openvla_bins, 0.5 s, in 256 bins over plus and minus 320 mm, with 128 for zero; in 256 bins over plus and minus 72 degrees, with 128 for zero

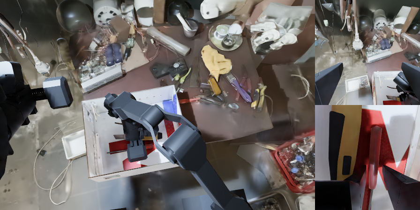R -76 152 850, 7 66 75, 19 73 -66, 24. L -280 -46 535, -10 -46 88, 99 -15 3, 86. Camera 866, 0 -39 -92

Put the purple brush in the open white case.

143 103 101 132 119 119 72 128 128 128 128 128 128 255
